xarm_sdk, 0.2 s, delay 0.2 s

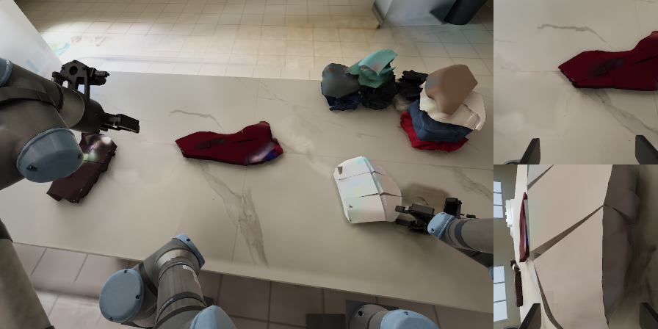R 370 -460 57, 34 83 -44, -17 -41 -90, 87. L 374 407 425, 48 -1 -88, 0 -100 1, 87. Camera 7 4 875, 54 11 -84, 13 -99 -4
right.set_servo_cartesian([370.0, -460.2, 57.3, -116.2, -0.1, -22.5])
right.set_gripper_position(846)
left.set_servo_cartesian([373.9, 407.5, 425.0, 179.3, -28.8, 0.3])
left.set_gripper_position(848)

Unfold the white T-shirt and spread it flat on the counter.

right.set_servo_cartesian([381.9, -435.3, 53.3, -116.2, 0.1, -22.5])
left.set_servo_cartesian([373.9, 407.6, 425.0, 179.2, -28.8, 0.3])
left.set_gripper_position(846)
